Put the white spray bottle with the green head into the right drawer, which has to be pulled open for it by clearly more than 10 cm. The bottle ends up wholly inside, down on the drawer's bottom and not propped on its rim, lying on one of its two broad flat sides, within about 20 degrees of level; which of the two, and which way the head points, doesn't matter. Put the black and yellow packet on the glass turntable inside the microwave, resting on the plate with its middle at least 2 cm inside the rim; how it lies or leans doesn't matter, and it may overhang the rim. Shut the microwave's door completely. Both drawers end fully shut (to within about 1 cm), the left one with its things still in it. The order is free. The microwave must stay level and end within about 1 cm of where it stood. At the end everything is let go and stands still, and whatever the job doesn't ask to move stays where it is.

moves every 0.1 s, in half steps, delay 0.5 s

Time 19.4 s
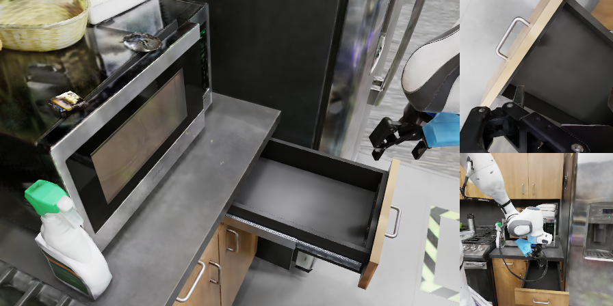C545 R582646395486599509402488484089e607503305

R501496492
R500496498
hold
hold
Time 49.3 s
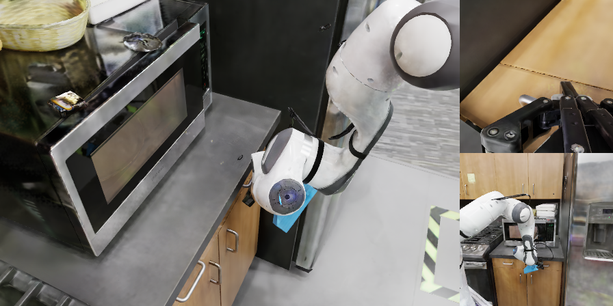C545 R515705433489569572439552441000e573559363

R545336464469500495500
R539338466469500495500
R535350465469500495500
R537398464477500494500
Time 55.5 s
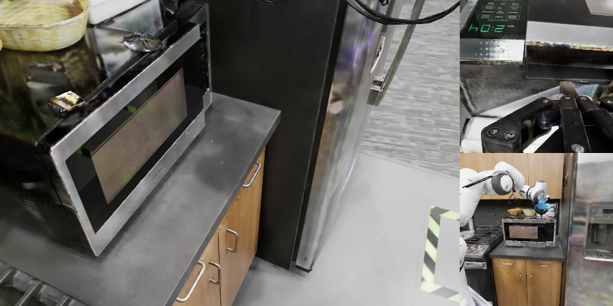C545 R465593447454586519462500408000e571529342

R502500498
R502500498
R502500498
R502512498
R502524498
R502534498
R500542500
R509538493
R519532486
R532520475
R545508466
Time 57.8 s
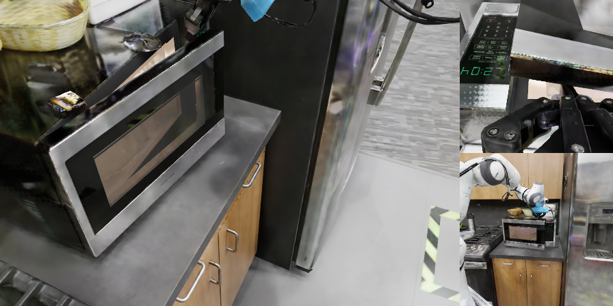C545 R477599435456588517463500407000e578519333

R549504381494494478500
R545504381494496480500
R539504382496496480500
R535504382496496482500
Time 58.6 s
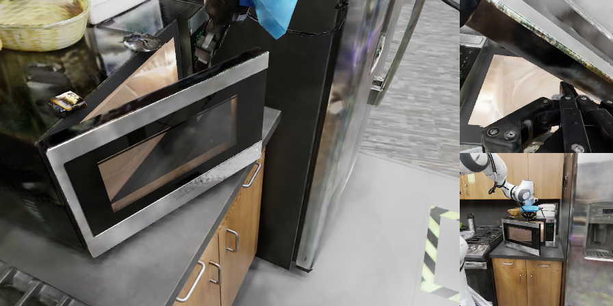C545 R484599407465593510472499404000e586509317

R508502391501502488500
R502504393501502490500
R496504396501502492500
R492504398501504492500
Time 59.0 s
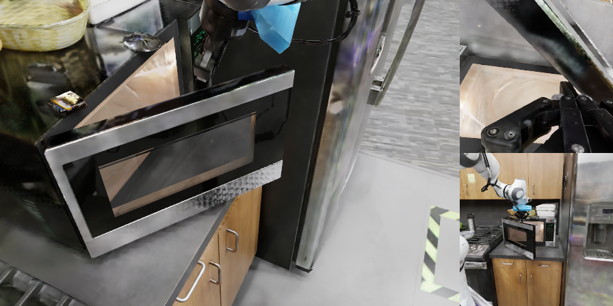C545 R484599392469595507475499403000e589506310

R491504402501504492500
R489504405503504494500
R490504411503504494500
R490504417504504496500
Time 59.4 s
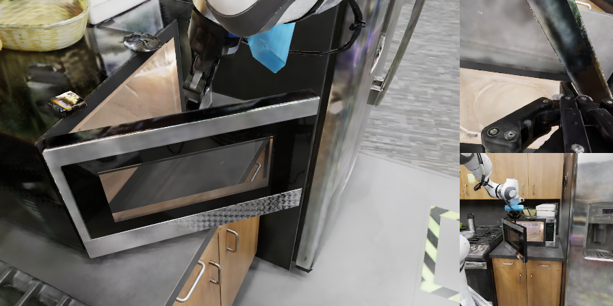C545 R481599378471596506476498403000e592505305

R499504442504504496500
R507504467506504495500
R514480495506504495500
R515456513506504497500
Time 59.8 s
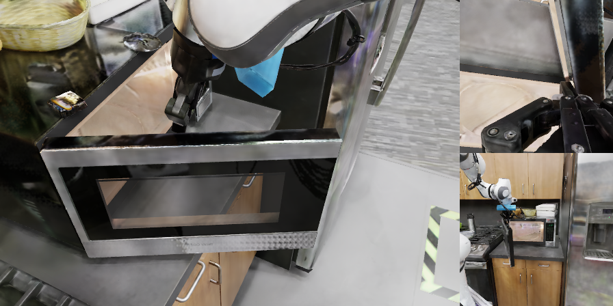C545 R477599364472596504476498403000e593504301

R504422526506504495540
R497396536504504496540
R490390541503502494540
R484398544503502494540
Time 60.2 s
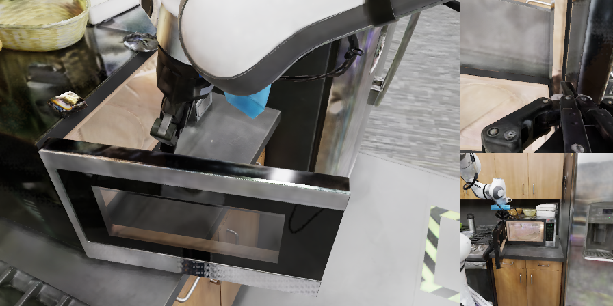C545 R474599355473596504476497403000e593504298

R491436533503502492540
R494470523501504492540
R500498516501504492540
R503508514501504492531
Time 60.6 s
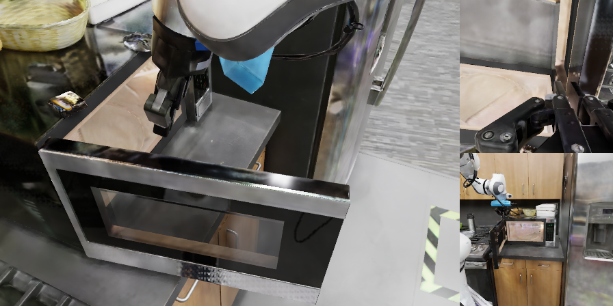C545 R473589358471596505476498403017e594504298

R507508511501504492522
R507504509501504492513
R507500507501504494500
R504498504
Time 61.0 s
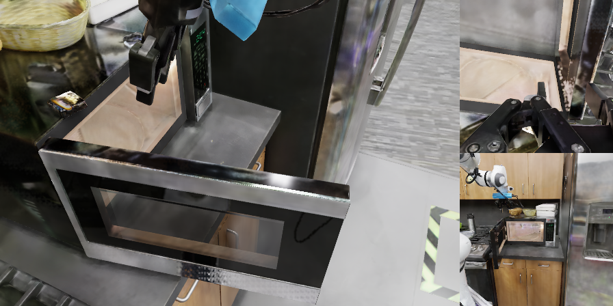C545 R470577361471595506476499403053e594504299

hold
hold
hold
hold
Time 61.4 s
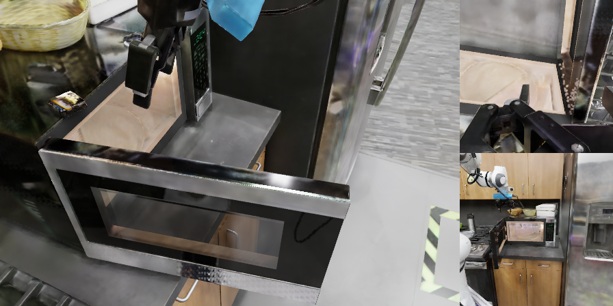C545 R471578362473596506475500403079e593504300

hold
hold
hold
R494502499498498502500e498500502
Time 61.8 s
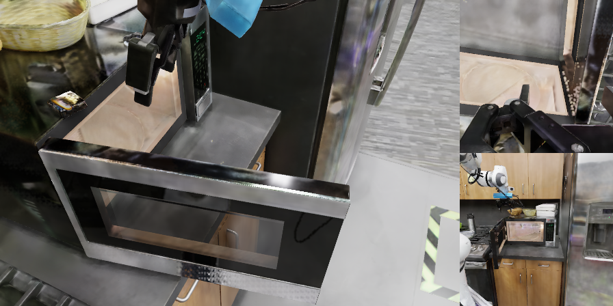C545 R471578363474596507474500403079e593504300

R476506498499496508500e494502505
R451510497498494520500e491502507
R423512497499492532500e485504511
R404516503502490544500e483504516
R403518511505492550500e481506516
R410520521507496552500e479506516
R422518529511502549500e479506514
R441516538514506547500e481506512
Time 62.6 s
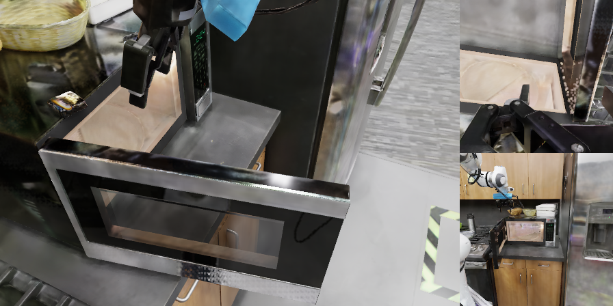C545 R468579362471596506475499403079e592504301

R460514544518510540500e483506510
R478512546519512534500e487504507
R492510543519514526500e490504505
R501508530516510519500e494502501
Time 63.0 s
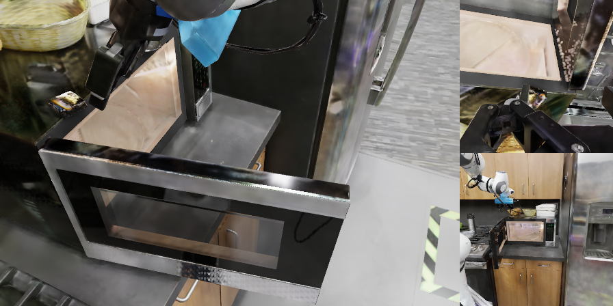C545 R453580364450586506478495403079e588505303

R508506519511508511500e500500498
R511502513509504507500
R511500509507504505500
R511500509506502503500
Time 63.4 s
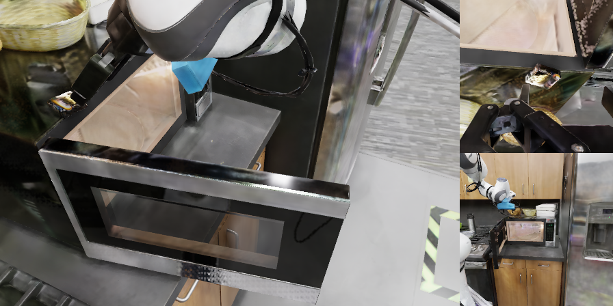C545 R446582370435574514475496403079e585507306

R513500509506502503500
R513500509506502503500
R513502507
R510500503
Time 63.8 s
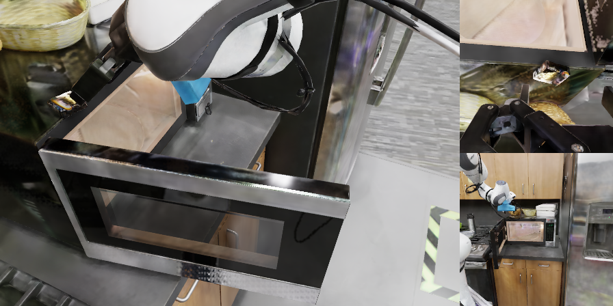C545 R445583372432571518472498404079e584507307

R508498499
R506496497
R504494498
R502496498
